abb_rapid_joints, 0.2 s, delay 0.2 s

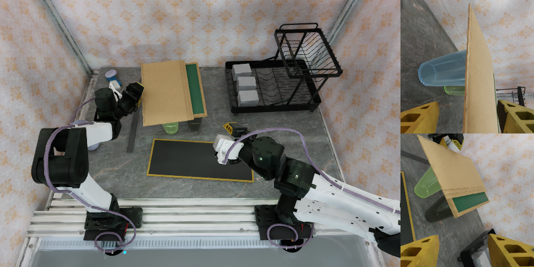R joints 58 42 34 -9 21 -46, 204 -83 259, 76 58 -28, 55 -35 76, 47. L joints 2 96 43 37 25 -65, 458 225 166, 86 -44 -26, 8 -38 92, 55. Camera -131 -2 854, 49 -1 -87, -2 -100 0
T_ROB_R: MoveAbsJ [58.0,41.7,33.6,-9.1,20.9,-46.4], vmax, fine, tool0;
T_ROB_R: g_MoveTo 46.5;
T_ROB_L: MoveAbsJ [1.6,96.3,43.4,36.6,25.1,-64.8], vmax, fine, tool0;
T_ROB_L: g_MoveTo 55.4;

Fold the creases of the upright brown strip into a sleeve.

T_ROB_R: g_MoveTo 47.6;
T_ROB_L: MoveAbsJ [2.0,109.5,38.9,68.6,29.8,-88.8], vmax, fine, tool0;
T_ROB_L: g_MoveTo 56.5;
